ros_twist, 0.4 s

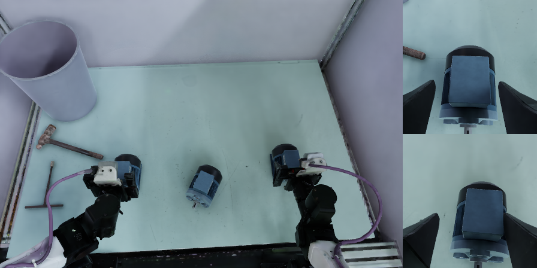R 306 -286 123, 98 14 -17, 14 -99 1, 76. L 246 216 123, 97 6 -25, 7 -100 1, 74. Camera -41 -21 926, 47 0 -88, 4 -100 2

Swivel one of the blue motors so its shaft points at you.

right_twist: {linear: {x: 0.001, y: 0.001, z: 0.019}, angular: {x: 0.00, y: -0.06, z: -0.01}}
right_gripper: {position: 0.076}
left_twist: {linear: {x: -0.001, y: 0.007, z: 0.098}, angular: {x: -0.34, y: -0.28, z: -0.03}}
left_gripper: {position: 0.076}
